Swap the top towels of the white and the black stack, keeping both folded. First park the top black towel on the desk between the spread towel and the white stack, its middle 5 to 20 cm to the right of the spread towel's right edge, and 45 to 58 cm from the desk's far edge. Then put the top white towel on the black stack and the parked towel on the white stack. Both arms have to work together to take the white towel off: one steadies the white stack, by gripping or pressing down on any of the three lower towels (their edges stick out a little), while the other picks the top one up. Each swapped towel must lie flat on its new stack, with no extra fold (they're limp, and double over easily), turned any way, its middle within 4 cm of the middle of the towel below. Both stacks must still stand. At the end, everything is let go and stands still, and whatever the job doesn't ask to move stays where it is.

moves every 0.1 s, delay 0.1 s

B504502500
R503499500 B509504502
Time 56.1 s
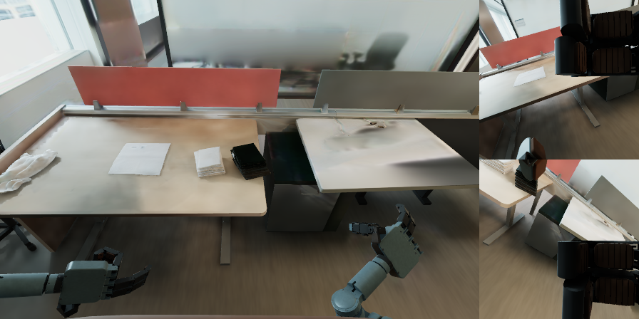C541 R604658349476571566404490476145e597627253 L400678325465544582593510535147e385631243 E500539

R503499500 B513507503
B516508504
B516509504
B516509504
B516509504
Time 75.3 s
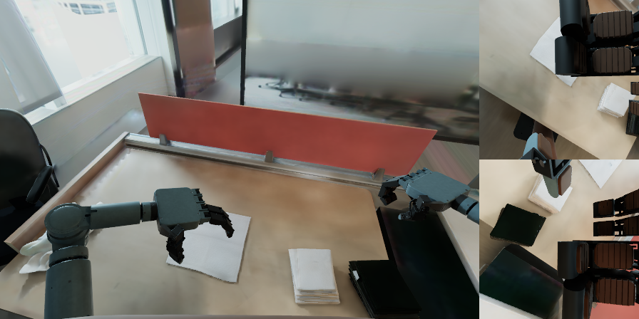C541 R614635349500599489498489401047e650602237 L470636322482597482568526568124e432619257 E500539

R500518500e500518500 L500517500e500518499
R500518500e500518500 L500518500e500518499
R500517500e500517500 L500518500e500518499
R500517500e500517500 L500518500e500518499
R500518500e500518500 L500517500e500518499
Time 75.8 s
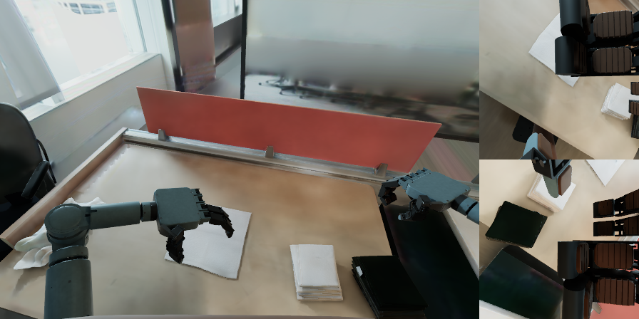C541 R614635349500599489498489401047e650602237 L470636322481597482568526568124e432619257 E500539

R499518500e500518500 L500517500e500518499
R500518500e500517500 L500518500e501518499
R500518500e500517500 L500518500e501518499
R500517500e500518500 L500518500e500518499
R500517500e500518500 L500518500e500518499
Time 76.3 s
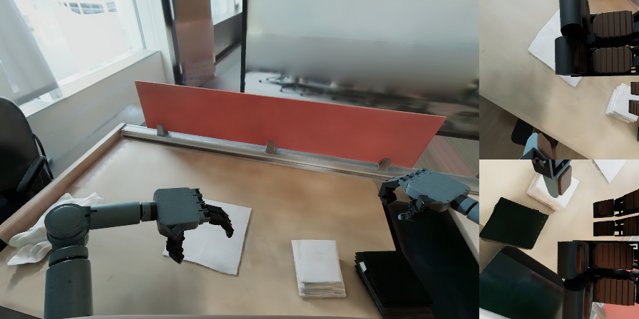C541 R614635349499599489498489401047e650602237 L470636322481597482568526568124e432619257 E500539

R500518500e500518500 L500517500e500518499
R499518500e500518500 L500517500e500518499
R500518500e500517500 L500518500e500518499
R500518500e500517499 L500518500e500518499
R500518500e500518499 L500518500e501518499
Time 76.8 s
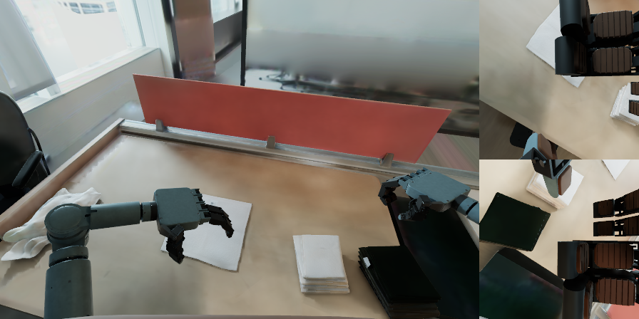C541 R614635349500599489498489401047e650602237 L470636323481597482568526568124e432619257 E500539

R500517500e500518499 L500518500e501518499
R500517500e500518499 L500517500e500518499
R500518500e500517499 L500517500e500518499
R499518500e500517499 L500518499e500518499
R499518499e500518499 L500518499e500518499
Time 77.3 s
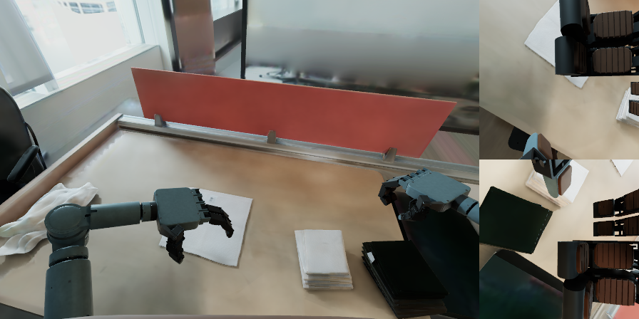C541 R614635349500599489498489401047e650602237 L470636323481597482568526568124e432619257 E500539

R500518499e500518499 L500518500e500518500
R500518500e500518500 L500517500e500518500
R500517500e500518500 L500517500e500518500
R500517500e500517500 L500518500e500518499
R500518500e500517500 L500518500e500518499
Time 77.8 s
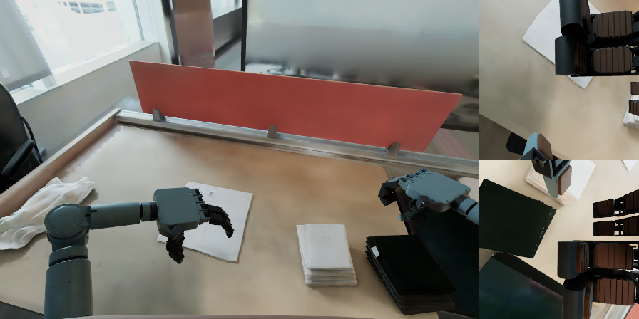C541 R614635349500599489498489401047e650602237 L470636323481597482568526568124e432619257 E500539

R500518500e500518500 L500517500e501518499
R500518500e500518500 L500518500e501518499
R500518500e500517500 L500518500e500518499
R500518500e500517500 L500518500e500518499
R500517500e500518500 L500518500e500518499
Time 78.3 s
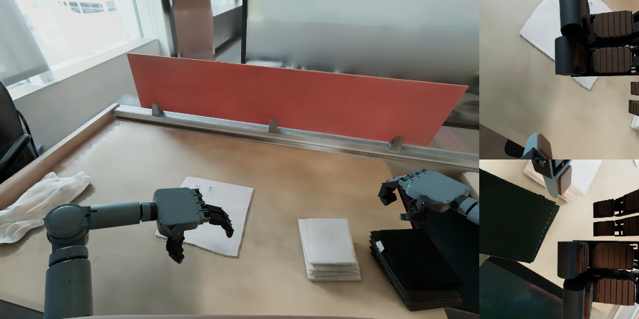C541 R614635349499599489498489401047e650602237 L470636323481597482568526568124e432619257 E500539

R499517500e500518500 L501517500e500518499
R500518500e500518500 L500517500e500518499
R500518500e501518500 L500518500e500518499
R499512500e501511500 L500512500e501512499
R500505500e500506500 L500505500e501506499
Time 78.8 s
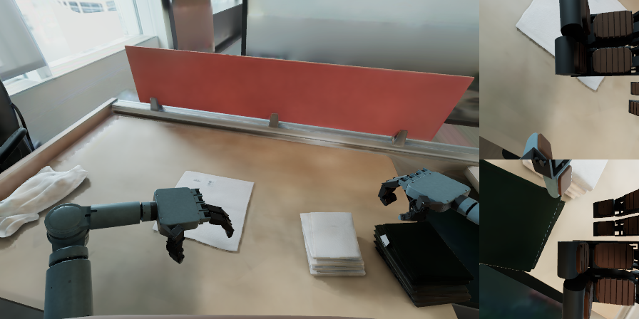C541 R613635349500599489499489401047e649601237 L470636323481597482568526568124e431619257 E500539

R500502500e500504500 L500503500e500504499
R500503500e501503500 L500503500e500505500
R500503500e502503500 L500503500e501505500
R500503500e502504500 L500503500e502506501
R499503500e502505500 L500503500e502506501
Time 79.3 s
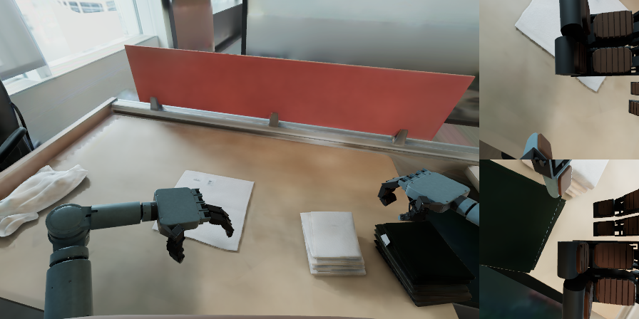C541 R614635349499599489498489401047e649602237 L470637323481597482569526568124e431619257 E500539

R500504500e500505500 L500504500e501505499
R500503500e500503500 L500503500e500503499
R500502500e501503500 L500503500e501504500
R499503500e501503500 L500503499e501505500
R500503500e502504500 L500502500e501505500
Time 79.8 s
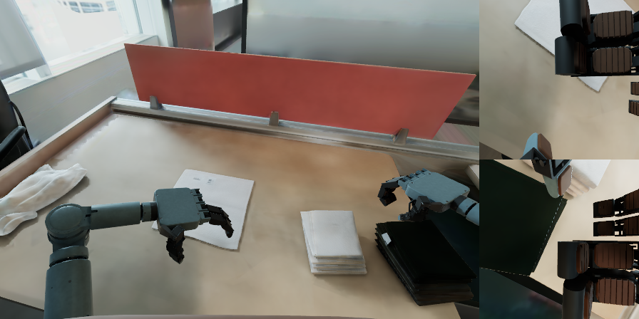C541 R614635349500599489498489401047e649602237 L470637323482597483568525568124e431620257 E500539

R500503500e502505500 L500503500e502506501
R499503500e502504500 L500502500e502506501
Re501502500 Le500503500
Re500500499 Le500501499
Re500501499 Le500501499
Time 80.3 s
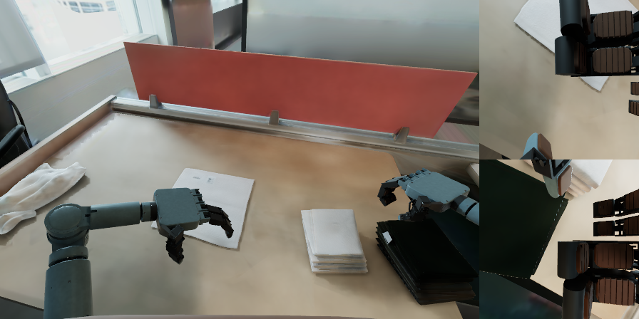C541 R613635349499599489499489401047e650602237 L470636322481597482568526568124e431620257 E500539

Re500501499 Le501501499
hold
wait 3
R504506498
R507512496
R507514496
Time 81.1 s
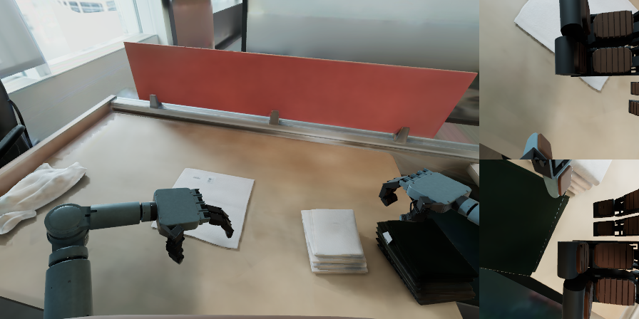C541 R615637348500599489498489401047e649603236 L470636322481597482568526568124e431620257 E500539

R506513497
R503507498
R500502499
hold
hold
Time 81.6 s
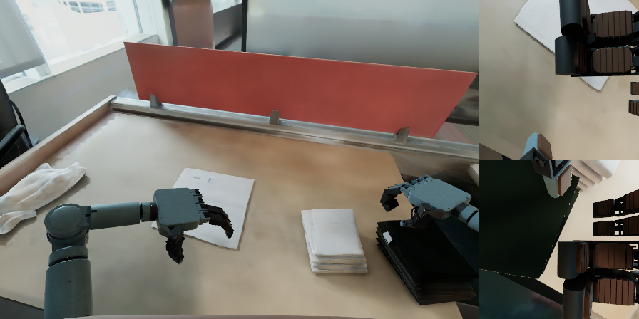C541 R617640347500599489498489401047e647605235 L470636322481597482568526568124e431620257 E500539

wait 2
R500502500
R500503500
R500502500
hold
R500502500
R500503500
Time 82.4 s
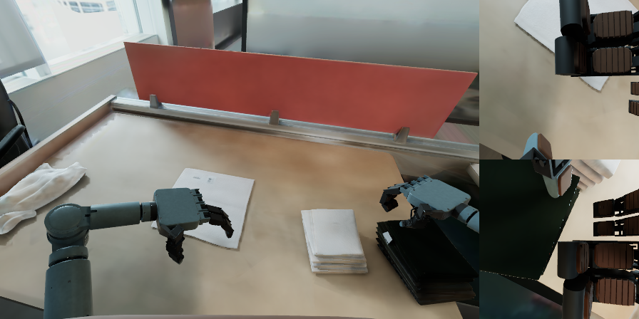C541 R617641347500599489498489401047e647605235 L470636322481597482568526568124e431620257 E500539

R500504500
R500503500
R500502500
R500503500
R501503500
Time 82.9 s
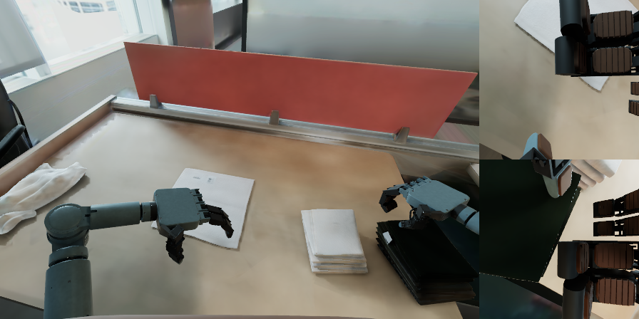C541 R617642347500599489498489401047e646606235 L470636322481597482568526568124e431620257 E500539

R500503500
R500503500
R500503500
R500503500
R500503500
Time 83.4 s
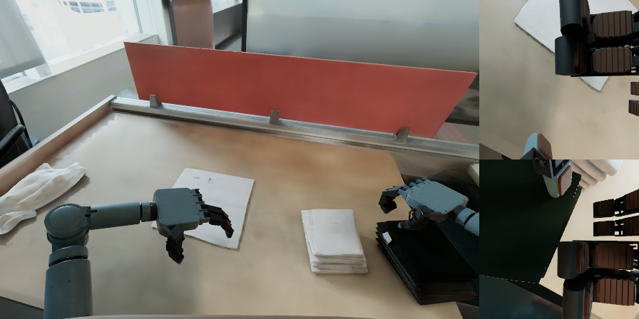C541 R617643347500599489498489401047e646607235 L470636322481597482568526568124e431620257 E500539

R500503500
R500503500
R500502500
R500500500
hold
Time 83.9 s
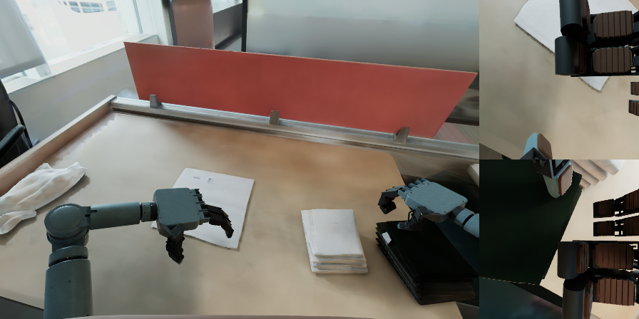C541 R617643347499599489498489401047e645607235 L470636322481597482568526568124e431620257 E500539

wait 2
R499502498500500500490
R499503496500500500490
R499504495500500500489
R499504495500500500491
R499503496500500500489
R499502498500500500492
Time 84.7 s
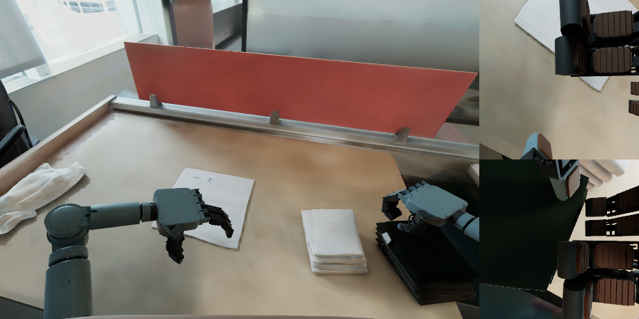C541 R616645345500599489498489401019e645608233 L470636322481597482568526568124e431620257 E500539

R499502499500500500488
R500501500500500500489
hold
hold
hold
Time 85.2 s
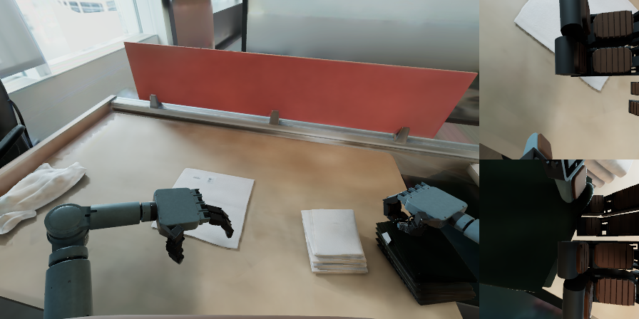C541 R616645345500599489498489401008e645608232 L470636322481597482568526568124e431620257 E500539

hold
hold
hold
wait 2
R500489499500500503500
R502478498500501506500
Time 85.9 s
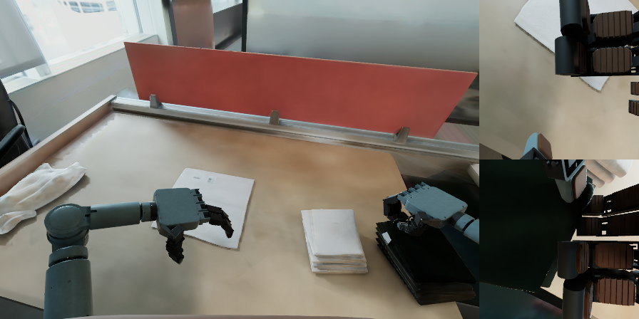C541 R616644344497599489498488401008e646607232 L470636322481597482568526568124e431620257 E500539

R504473496500501506500
R505469495501501507500
R508466493501501508500
R509465490500501509500
R513464487500502509500
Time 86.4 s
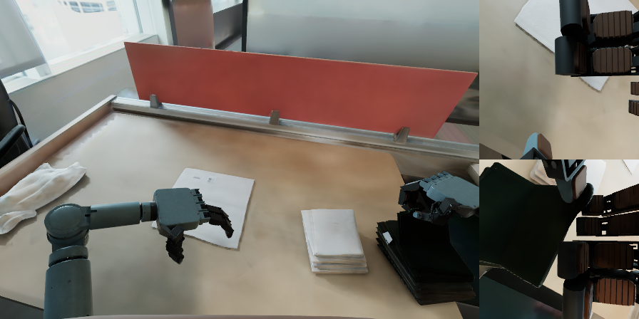C541 R619626341481598490498489401008e651600227 L470636322481597482568526568124e431620257 E500539

R515463485501501510500
R517464481501501509500
R520466478500501509500
R522467476500501509500
R523467475500501508500
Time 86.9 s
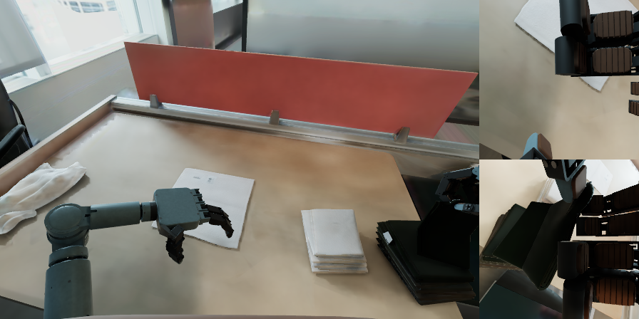C541 R629605330462592491497489401007e656590218 L470636322481597482568526568124e431620257 E500539

R511468484500502505500
R500468493500503502500
R493474499
R490482504500502500500
R494491502
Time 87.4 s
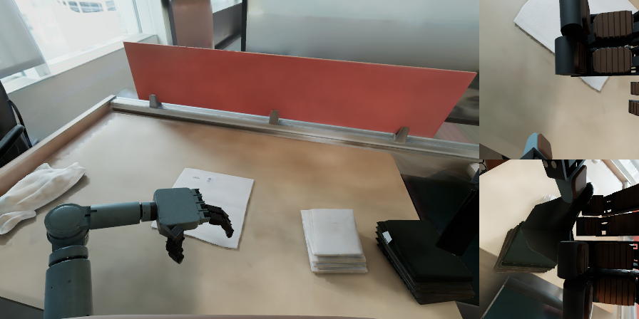C541 R629590327457590493494489401008e659582212 L470636322481597482568526568124e431620257 E500539

R498499500
hold
hold
hold
hold
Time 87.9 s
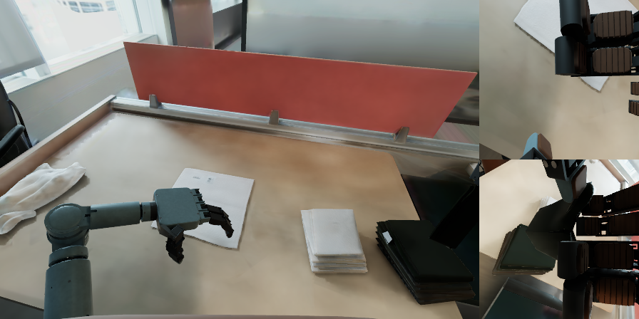C541 R628589327457590493494489401007e659581212 L470636322481597482568526568124e431620257 E500539

hold
hold
hold
hold
R488502501
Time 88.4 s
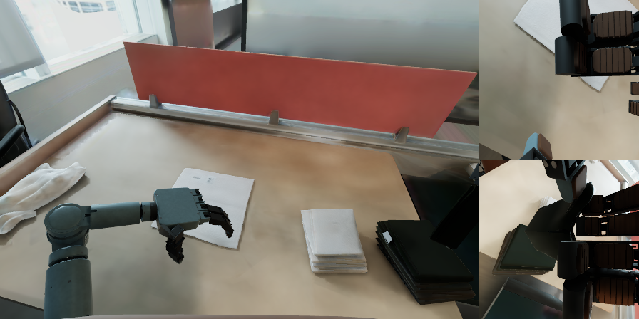C541 R628589327457590493494489401007e659582212 L470636322481597482568526568124e431620257 E500539

R475503503500501500500
R463504504500502500500
R454504505500503500500
R449505506500503500500
R447505506500502500500
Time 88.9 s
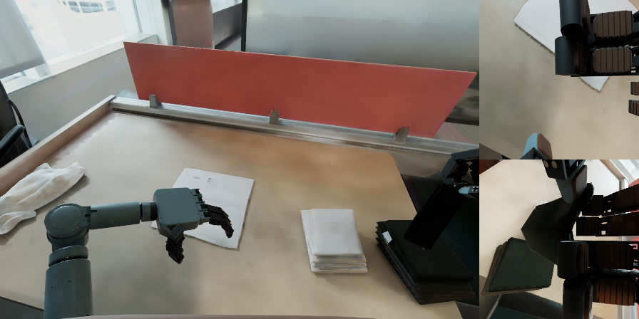C541 R608592330457590495488489401007e658585217 L470636322481597482568526568124e431620257 E500539

R446504505500502500500
R446504506501503500500
R447504506501502500500
R446503506500502500500e489515554
R446503506500503501500e478524559
